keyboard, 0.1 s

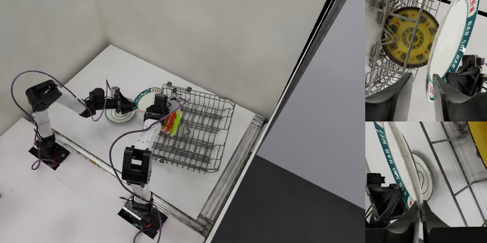R -151 1076 741, -12 65 75, 45 71 -55, 3. L -259 1128 798, 94 23 25, 16 -95 27, 27. Camera 1257, 0 85 53, 100 0 0

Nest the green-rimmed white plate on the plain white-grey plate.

R> x3 L> f1 x27
